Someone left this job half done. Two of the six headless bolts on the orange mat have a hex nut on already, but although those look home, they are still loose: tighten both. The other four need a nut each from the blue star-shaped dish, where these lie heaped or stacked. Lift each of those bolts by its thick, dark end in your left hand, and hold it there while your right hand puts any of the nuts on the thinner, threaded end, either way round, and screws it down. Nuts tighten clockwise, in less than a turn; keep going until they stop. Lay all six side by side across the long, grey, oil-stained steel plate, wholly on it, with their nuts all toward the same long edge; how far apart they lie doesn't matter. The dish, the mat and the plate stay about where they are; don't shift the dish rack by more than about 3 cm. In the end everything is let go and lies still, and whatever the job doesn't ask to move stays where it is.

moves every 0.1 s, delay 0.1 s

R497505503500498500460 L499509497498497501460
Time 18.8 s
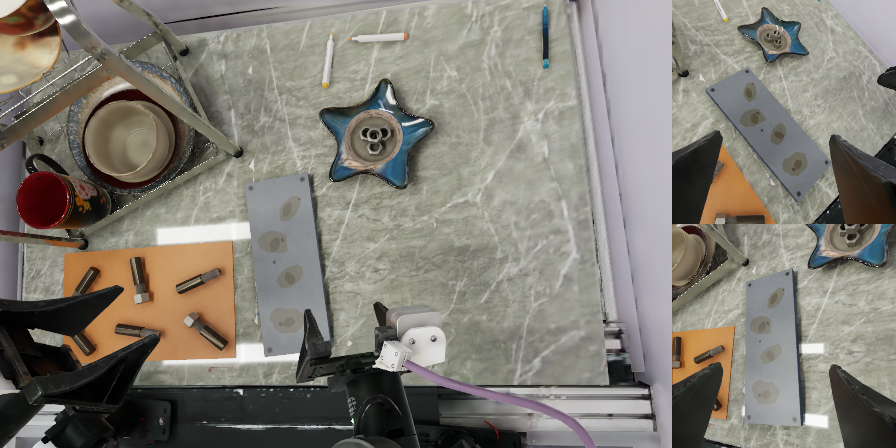C580 R483618239475542587592539507088 L422604238563524574577471444088

R495509506499495500460 L498518494497495501460
R493513509499490499467 L496526492493488503468
R491515512499485499494 L493528492490482503495
R488512512500480500500 L490525495488477504500
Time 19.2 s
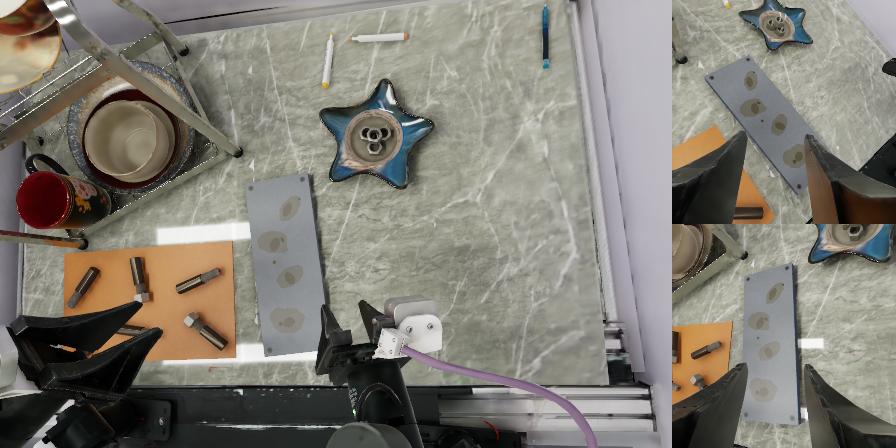C580 R483621240472545585592539509046 L423610235560529575580472447047

R485510511500476500500 L487527498486473504500
R482509510501474500500 L485529499485470505500
R481509509501473500500 L485527499485469506500
R481509508502472501500 L485522498486469505500
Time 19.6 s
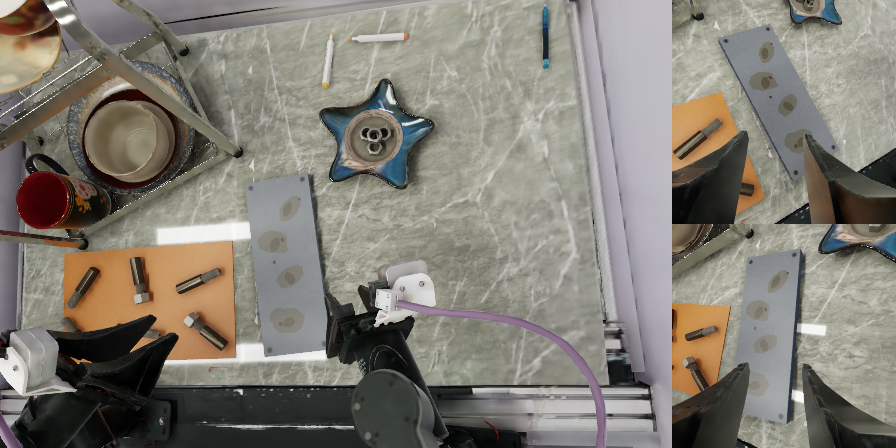C580 R481627244460549577589539522045 L422619231544543579590471466046

R482508508502472501500 L484516499488468503500
R482507508502472501500 L482516497489468503500
R482505507503471501500 L483517496489468503500
R482502508504471502500 L483519495489469504500
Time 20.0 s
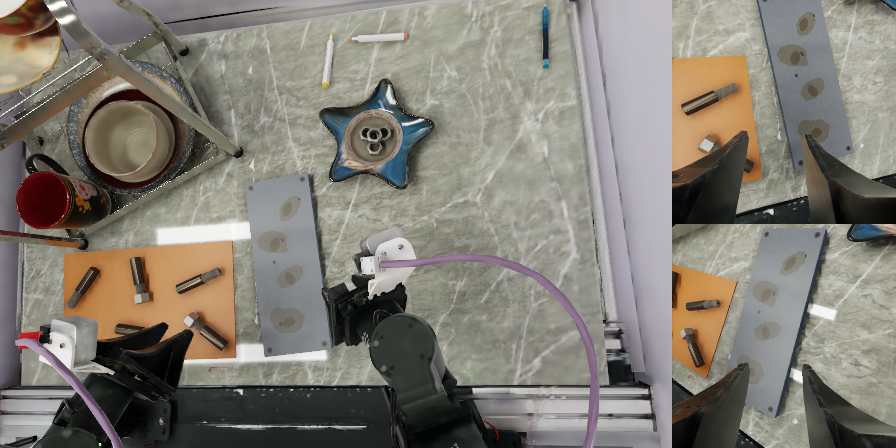C580 R478633246444553564583540539045 L421628229520558579597475494046

R483496511505472503500 L483520494488469505500
R483495512506472503500 L483519493489470505500
R483497511505472502500 L483518492489471505500
R485500509504472502500 L483519492489471505500
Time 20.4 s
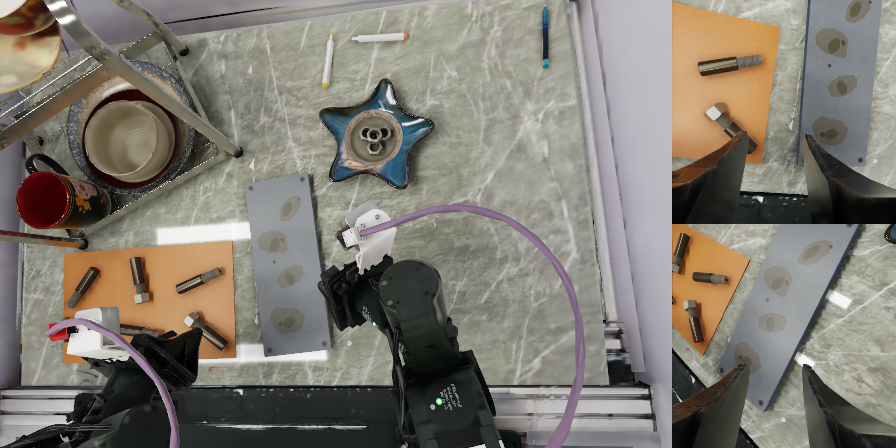C580 R475637249431554548572542556045 L419637227497570572596481522046

R486502506503472502500 L484519491489472506500
R488505504501473502500 L486520490488472506500
R489507502500473502500 L487521488487473506500
R489507501499473502500 L486521487486473506500
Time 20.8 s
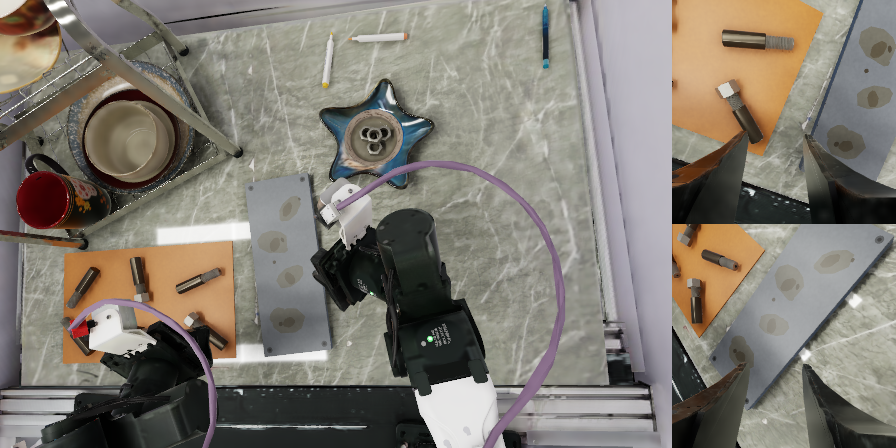C580 R471640253422554531557542571045 L418645224477577560588490546046

R490508500499473502500 L485520487486473507500
R490508499498474502500 L485520488485473507500
R491508498498474502500 L487520487485473507500
R493507496497478502500 L487520488487477506500
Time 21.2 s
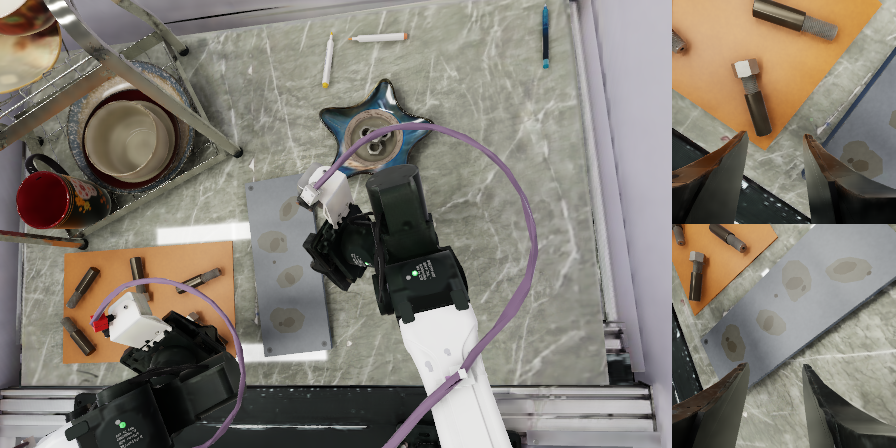C580 R469644257418555513540542581045 L417653222462582542575502566046

R494504493497482503500 L488517489490482506500
R495502489497486503500 L489513491493487505500
R494499490497489504500 L489510492495491505500
R494497492497492504500 L489508493496493505500
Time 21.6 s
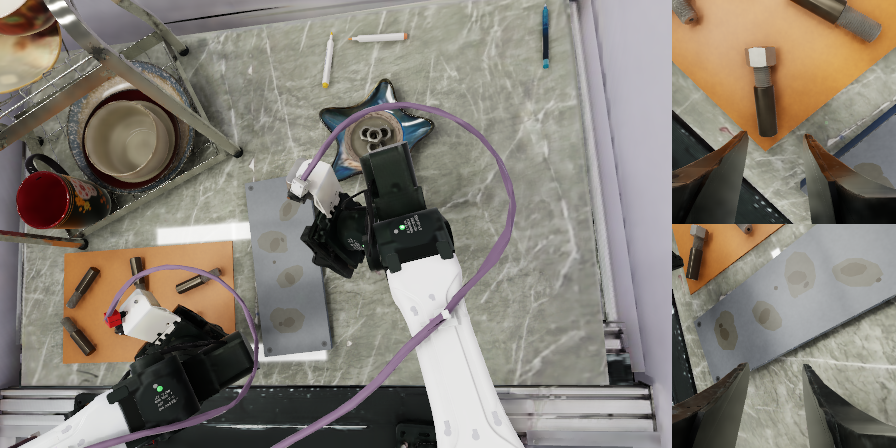C580 R468647258418557500529542586045 L416660220455585528564509576046

R494497494497494504500 L488508495497494505500
R494498495497495504500 L488509496497496505500
R493499496497495504500 L488510497498496505500
R492499497497495505500 L489510497498497504500
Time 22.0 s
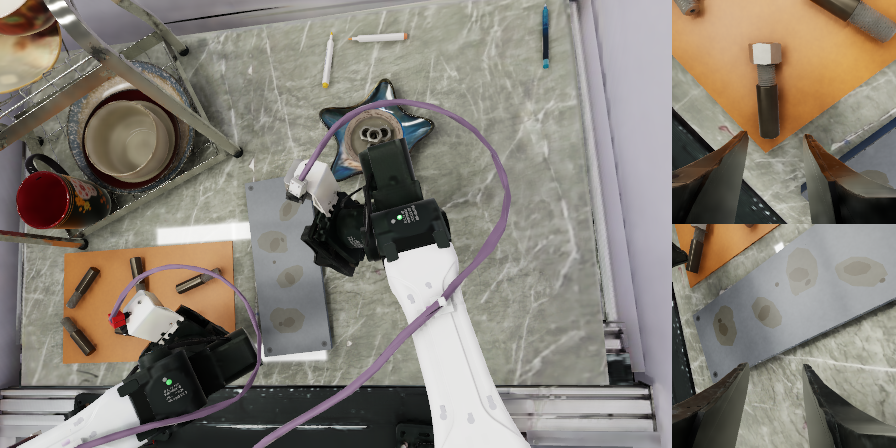C580 R468648258418557497526542587045 L416662219454585525561511578046

R492498497497495505500 L490508497498497504500
R492496495497496505500 L490505498498498504500
R493494494498496505500 L490502498498498504500
R493493493498497505500 L489501498498498505500
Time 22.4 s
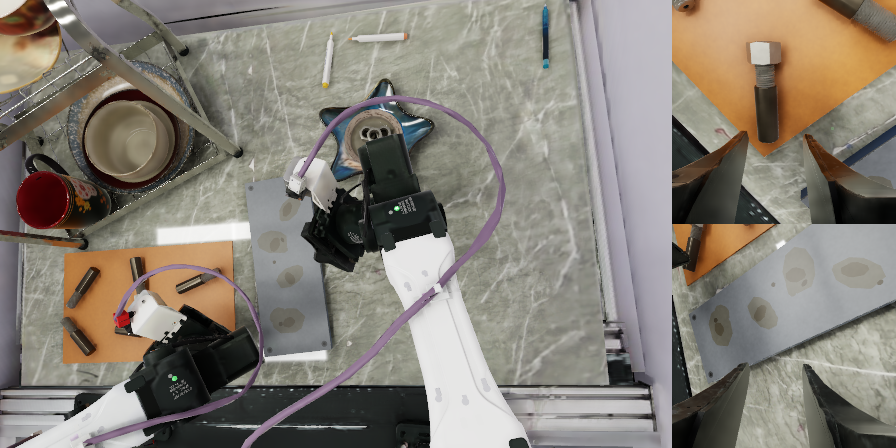C580 R468650259418557495524542587045 L416664219454585524561511579046

R493493493498497504500 L488501497498498505500
R493493493497497504500 L488500497498498505500
R494494494498497504500 L489500497498498505500
R495496496498498503500 L491499497499499505500
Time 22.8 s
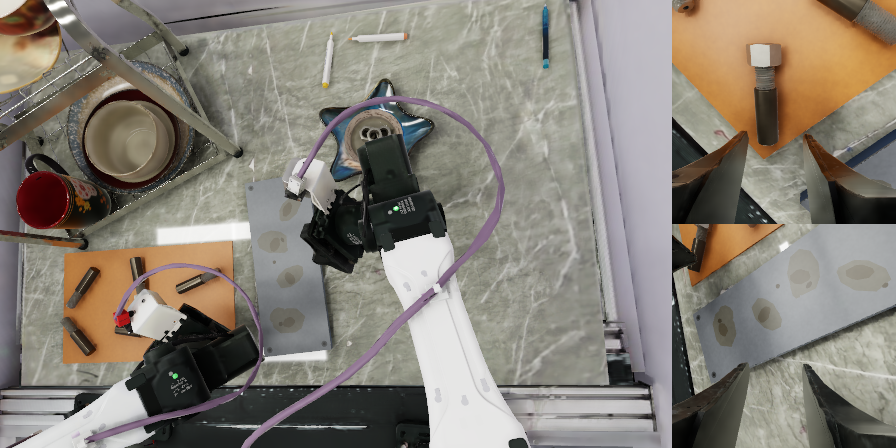C580 R467649258417555494522544587045 L416665219453585524560511579046

R498499497 L492498497499499504500
L494498498
L497498499
hold
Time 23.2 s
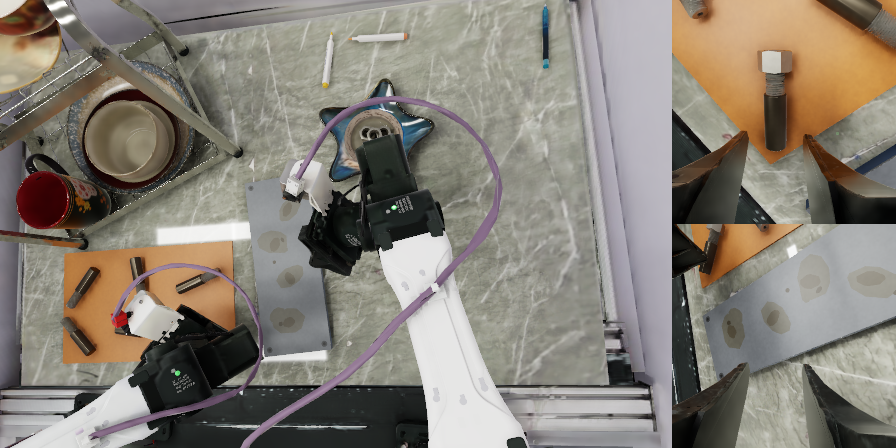C580 R466648257416553491520546587045 L414665218450584522559514580046

hold
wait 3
L502507500
L502513499
L502515499
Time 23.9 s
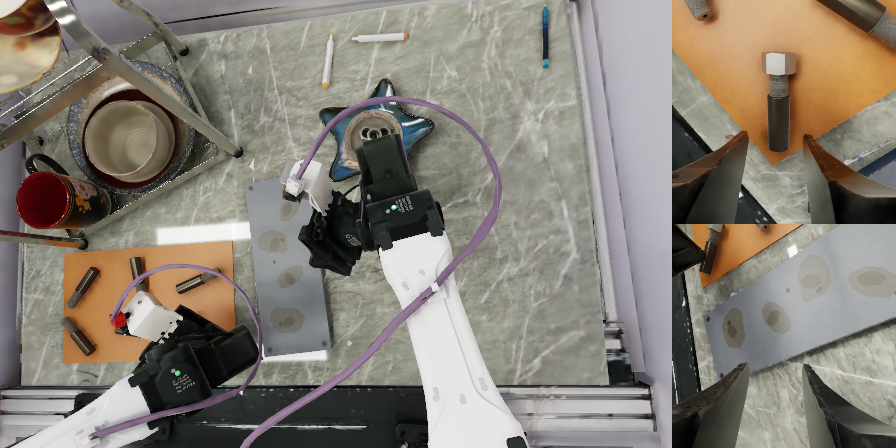C580 R466648257416553491520546587045 L413665218449583521558515580046

L504517499
L506515501502500497500
L507514501502500496500
L507514502502500496500
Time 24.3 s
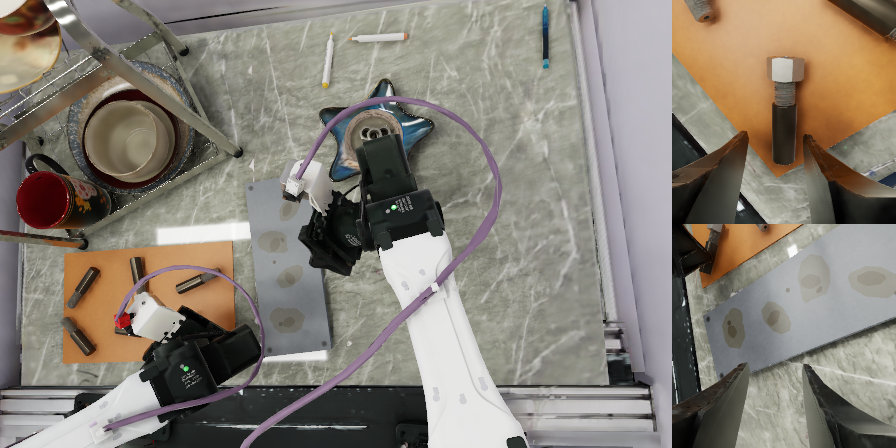C580 R466648257416553491520546587045 L411669217447583520557517580046

L507514502502500496500
L507512502502500497500
L507511501501501497500
L507510501501501497500
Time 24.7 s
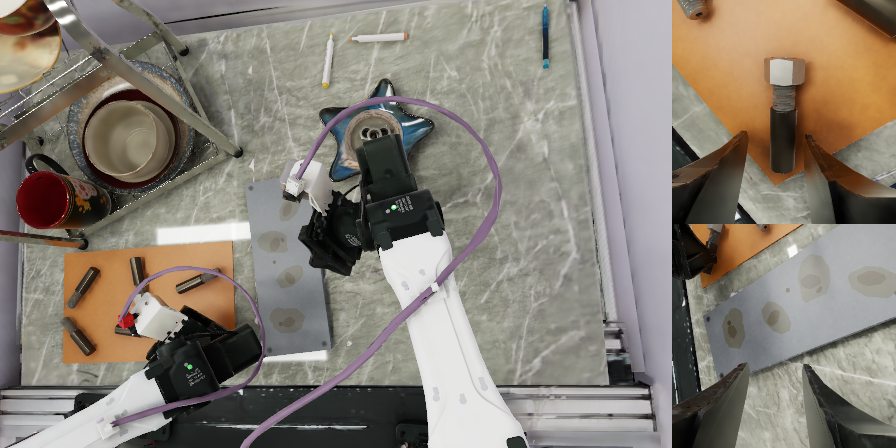C580 R466648257416553491520546587045 L411671217448583520557516580046

L507509501501501497500
L506507501
L506505501
L506504501
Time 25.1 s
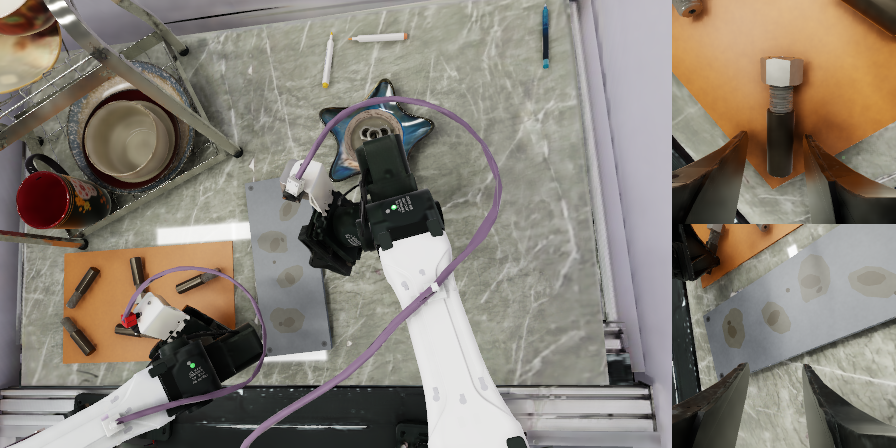C580 R466648257416553491520546587045 L412673217448583521557516581046

L506504501
L506504501
L505504500501501498460
L504503500501501499460
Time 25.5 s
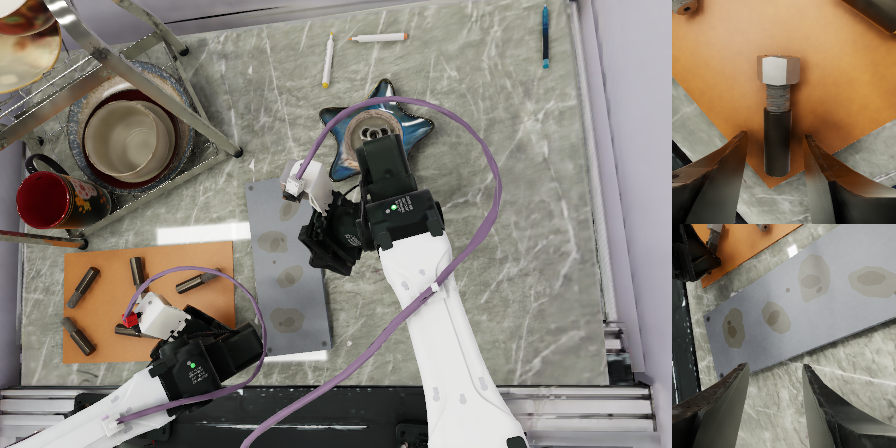C580 R466648257416553491520546587045 L412673217449583521557514581040

L503502500500501499467
L501501499500500500481
L502501499500500500481
L502501499500500500481
L501501499
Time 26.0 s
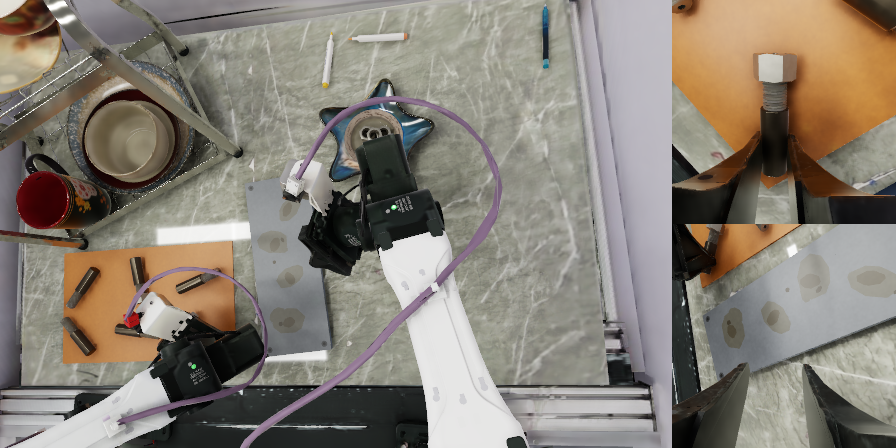C580 R466648257416553491520546587045 L413673217450583522558514580020

L501501499
L501501499
L501501499
L501501499
L501501499
L501501499
L501501499
R498499498 L505489502503499495490
R497498497 L509477506507499490490
R494496494500498500500 L510463506507502490490
R492495490500497500500 L508448507507505491490
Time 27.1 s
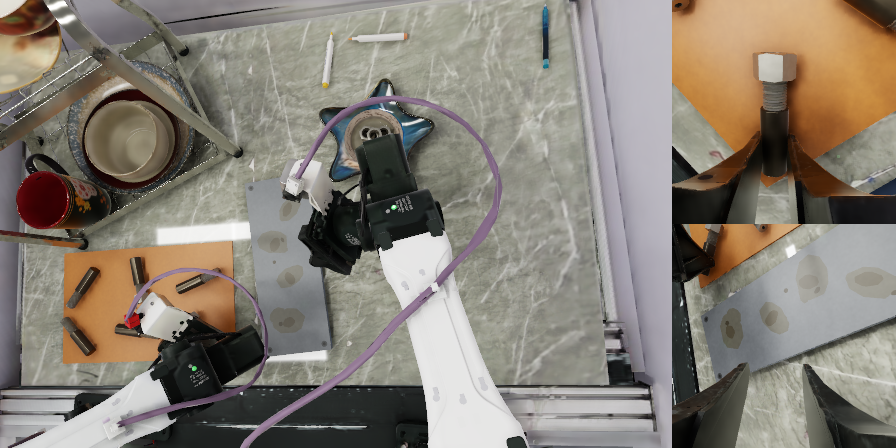C580 R466648258416554492520545587045 L414673218451584524559511580020

R493495490500497500500 L503453506505504495490
R492493488500496500500 L501459507506511498490
R492491486500495500500 L498468508507518501490
R489490483500493500500 L498471509509525502490
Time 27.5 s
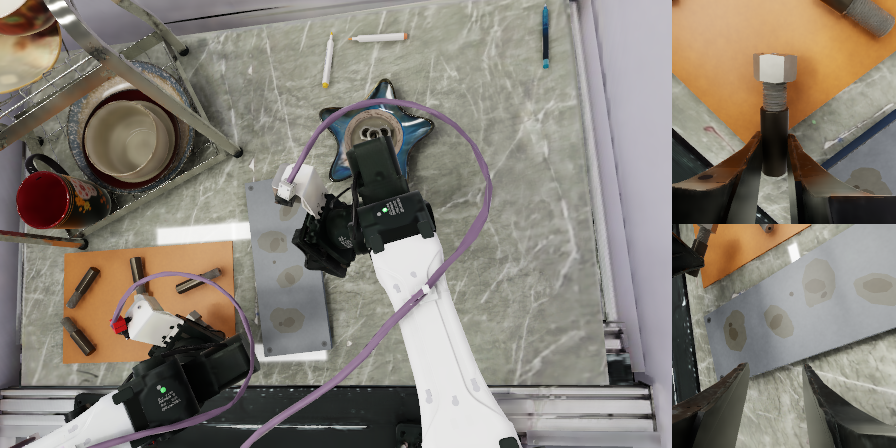C580 R464648256416554490518545588045 L418664219460587530562502578020

R487489481500492500500 L499472513511528502490
R486490482500492500500 L501476517513529501490
R487493484500493500500 L504479519514529501490
R488496486500494500500 L507480521515529500490
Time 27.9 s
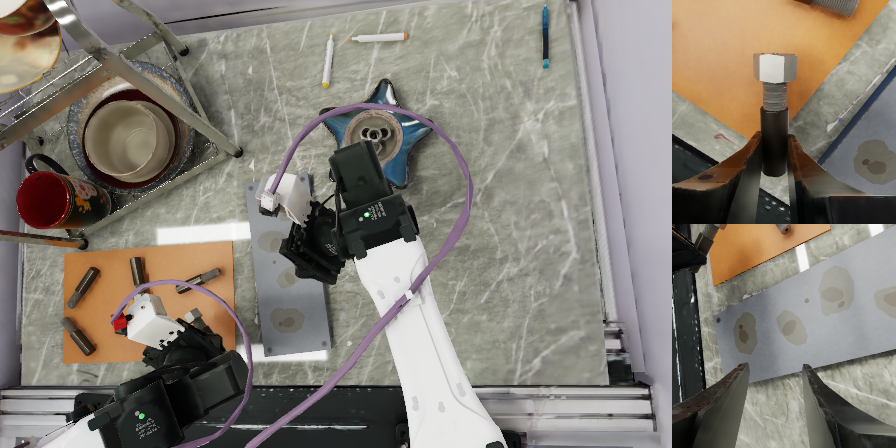C580 R460647253417554484512545589045 L418661219468585542579499561020

R489498488500495500500 L510480523515529499490
R490500491500496500500 L512479524516529498490
R492501492 L513479525516529497490
R493502494 L514479525517529497490
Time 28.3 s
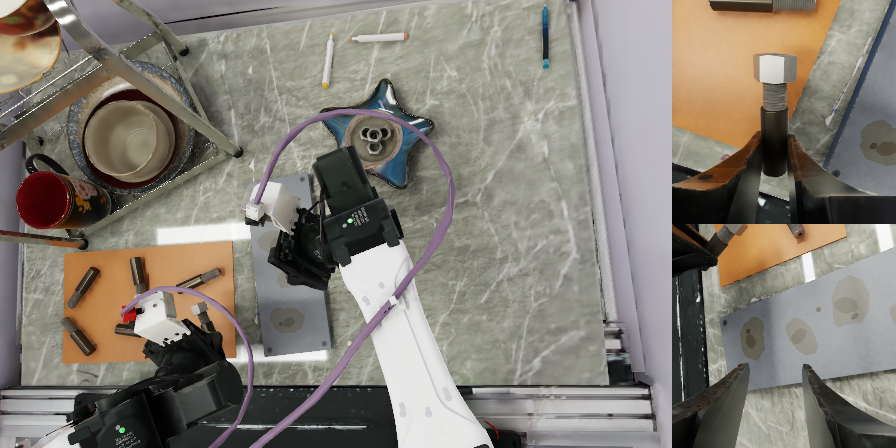C580 R456647250418554481508544589045 L419660221480582554593497538020

R494503495 L516479526517529496490
R494504496 L519478526517529495490
R495505495 L520478527518528495490
R497505495 L521477528517528494490
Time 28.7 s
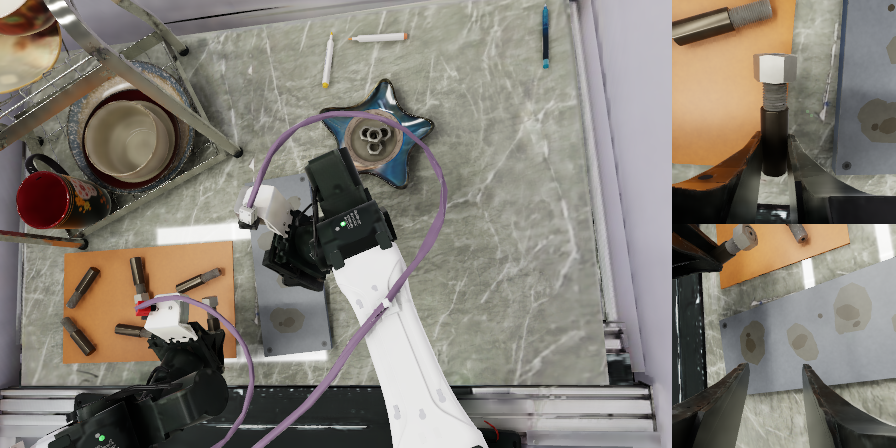C580 R455647250418554481507543590045 L420661223497578562599496509020

R498505494497501499500 L523477527517528493490
R500505494497501499500 L525476526516528491490
R500506493496501499500 L527475525516529490490
R500505493496500499500 L529473525516529489490
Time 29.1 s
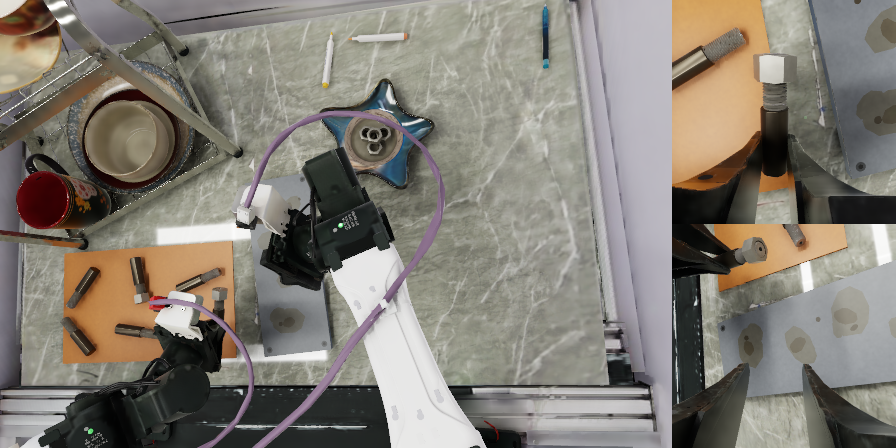C580 R454647250418554481507542590045 L422662227513574566599497483020

R500504493497500499500 L530471525516529488490
R500501496 L531470524517530488490
R500501497 L532468524517530487490
L532467524518531486490
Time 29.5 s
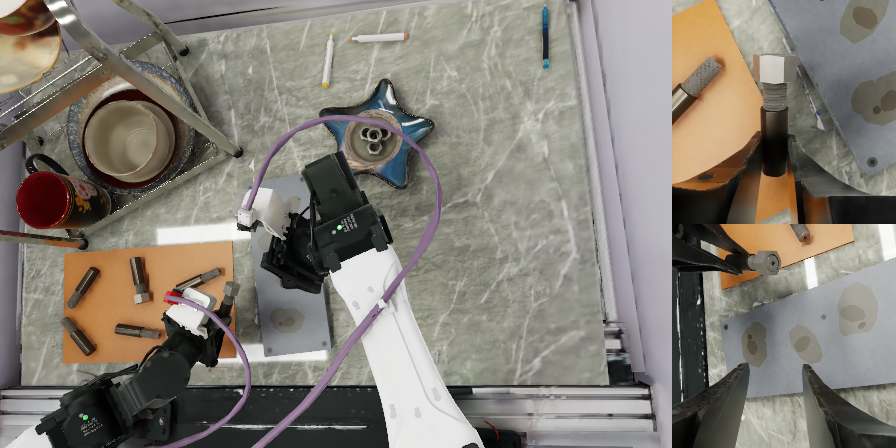C580 R454648249418554480507544589045 L424664230530572562591498458020

L533465524518531486490
L533465524519531485490
L534464524520532485490
L533466523520532486490
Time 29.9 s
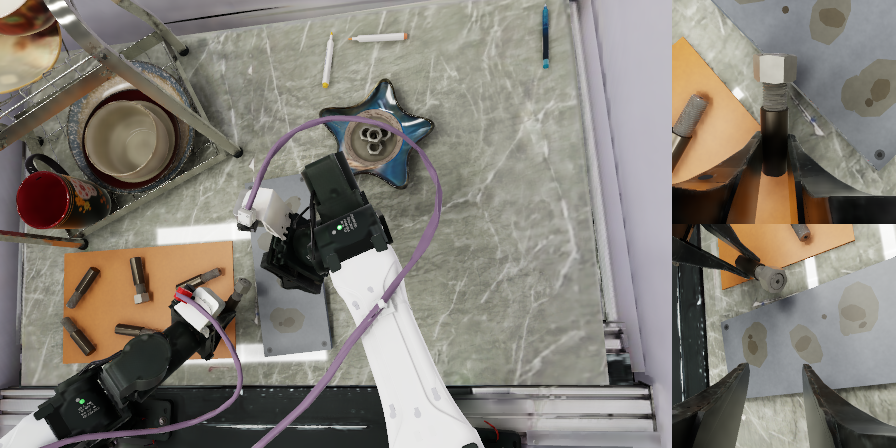C580 R454648248418554480507545589045 L427665233548568555577497437020

L532468523519532487490
L532467522520533486490
L532465522520533486490
L532462522520531485490
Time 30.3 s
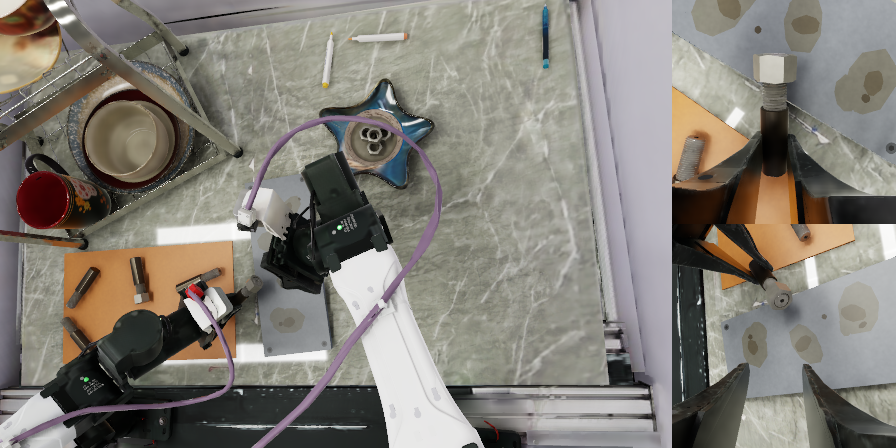C580 R454648248418554480507545589045 L429667235562565543559497419020

L532459523520528485490
L533456524520524484490
L533453527520519484490
L532453528519515484490
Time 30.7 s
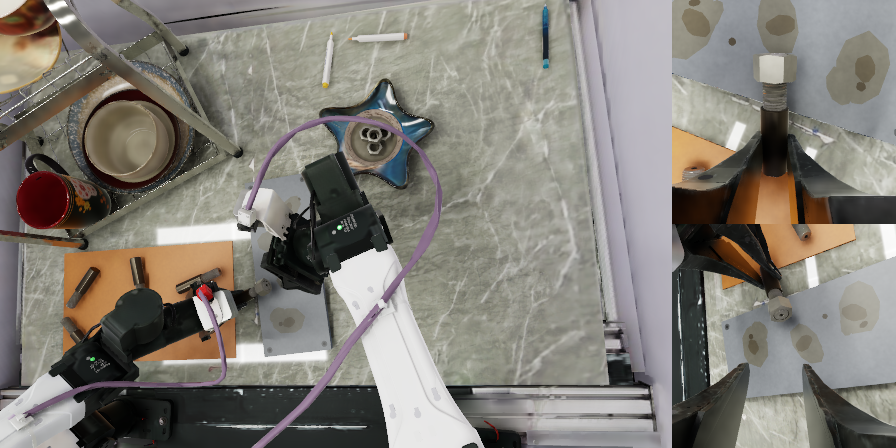C580 R454648248418554480507545589045 L432669236572563530540498409020

L529455528518512485490
L526456527516509486490
L523457525516507486490
L521457523515505486490
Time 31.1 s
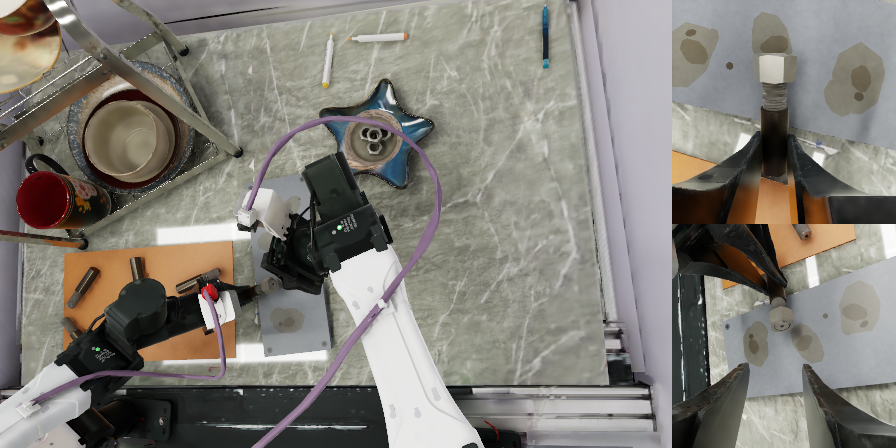C580 R454648248418554480508545589045 L434668238575560526533500406020

L520458522514505487490
L519459522514504487490
L519459522514504487490
L517462521513503488490
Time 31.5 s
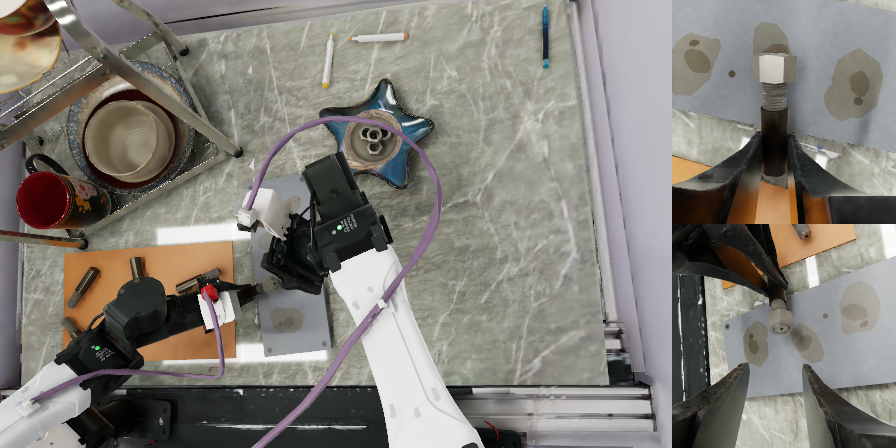C580 R454648248418554480508545589045 L436666239577558526531501405020

L514469516511502490490
L509478509508502493490
L505486504505501496490
L502491502503500498490
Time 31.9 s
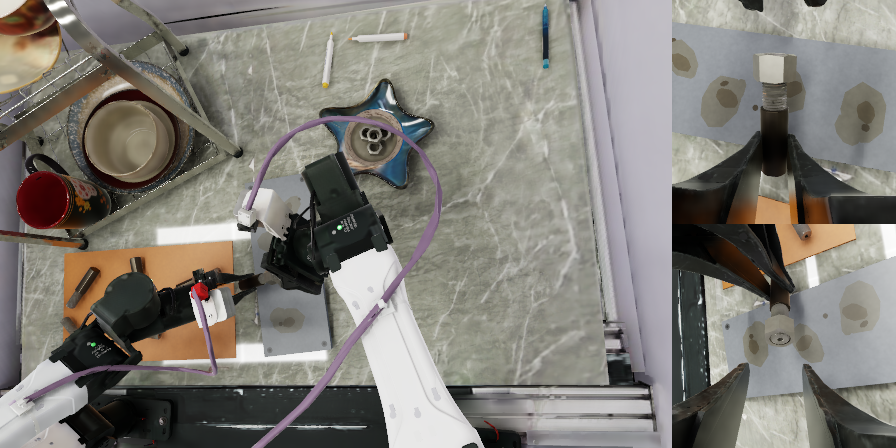C580 R454648248418554480508545589045 L439660243582549529529507405020

L500495502
L500499501
hold
L499502500
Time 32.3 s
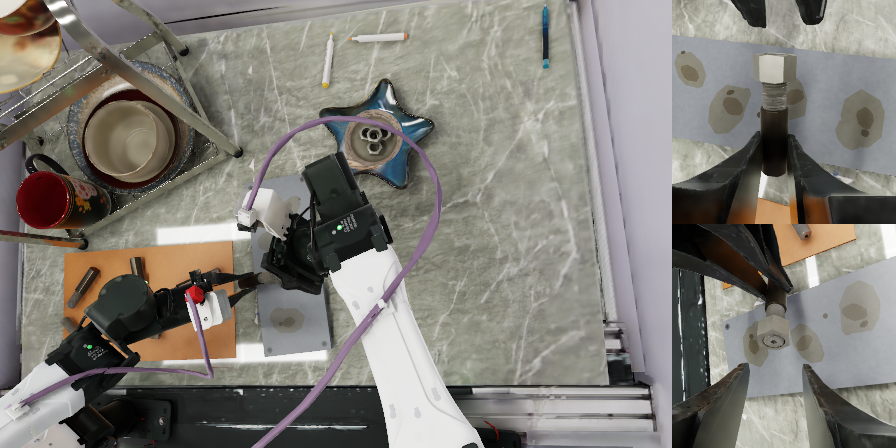C580 R454648248418554480508545589045 L440657244583547530529509405020

L499502500
L499502500
L499502500
L499502500
L499502500
L499502500
L499502500
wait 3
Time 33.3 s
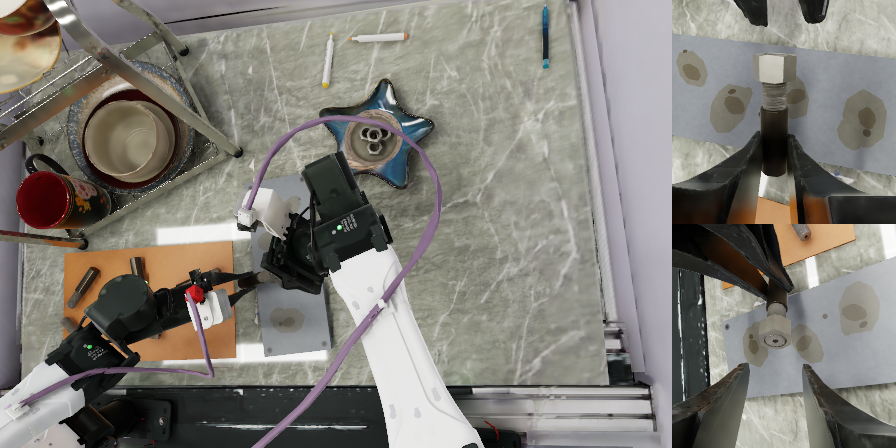C580 R454648248418554480507545589045 L440658244583547530529510405020

hold
R494504498501499501500
R490507497502498502500
R486509496503498503500
R487511496503498503500
R489511496
R490508498
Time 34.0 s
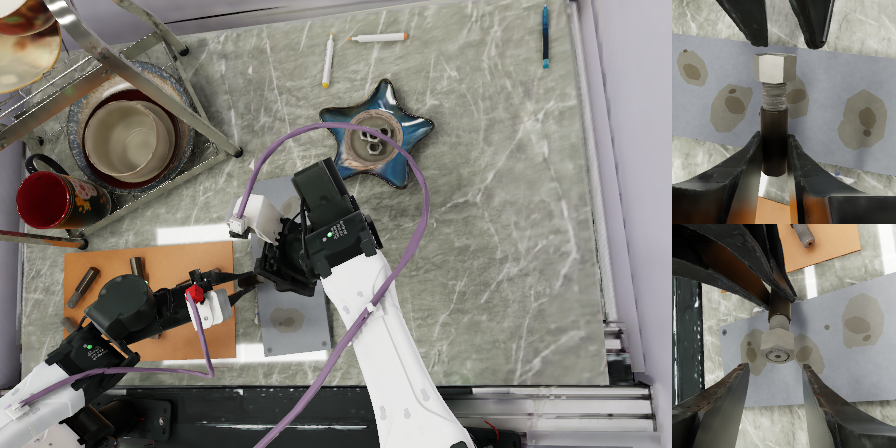C580 R451650247418553479504542591045 L440658244583547530529510405020

R491508499
R492508497
R492510497
R494510497
